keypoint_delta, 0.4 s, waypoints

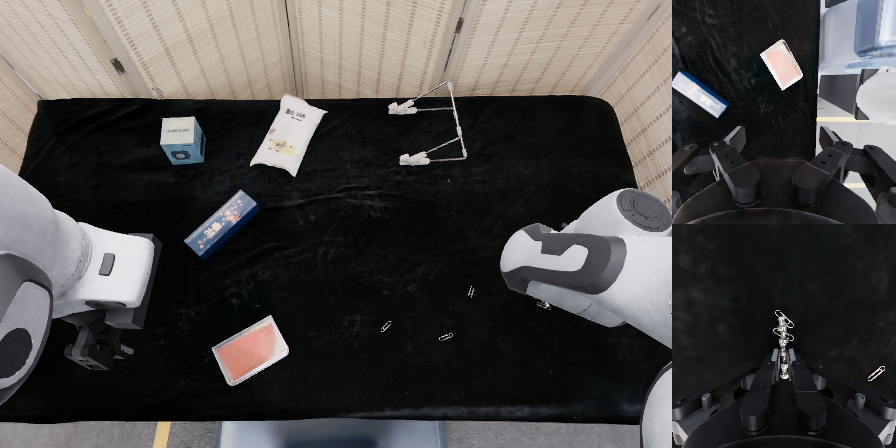R 385 821 235, 0 100 0, -95 0 -32, 10. L -272 543 115, -1 100 -4, -3 -4 -100, 85. Camera 844, -2 91 40, 100 2 0

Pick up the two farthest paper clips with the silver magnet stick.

R499502499526499509473499491
